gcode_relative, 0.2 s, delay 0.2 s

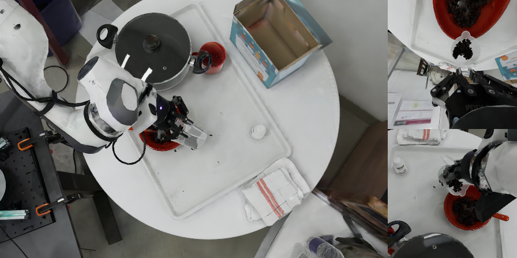R 607 -63 172, 50 -48 -72, 69 72 0, 26. Camera 553 -243 1102, 7 19 -98, 93 -37 0

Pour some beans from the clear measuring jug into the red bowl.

G91 G1 X1.2 Y-0.8 Z-0.6 A0.5 B0.5 C-0.1 S0.0
